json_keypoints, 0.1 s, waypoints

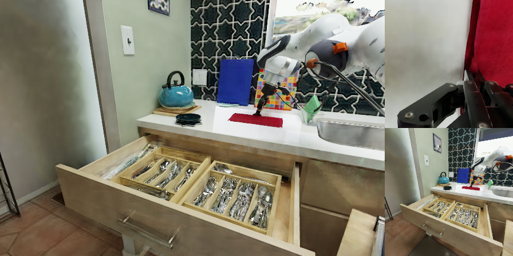R 639 -465 27, 27 18 -95, -28 95 11, 9. Camera 131 530 310, 68 -66 -33, -70 -72 0
{"arm": {"points": [607.3, -487.4, 140.6, 643.1, -479.1, 25.5, 635.2, -451.8, 28.6]}}

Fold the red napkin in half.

{"arm": {"points": [605.8, -487.5, 144.8, 640.1, -475.9, 29.9, 634.3, -456.0, 32.1]}}
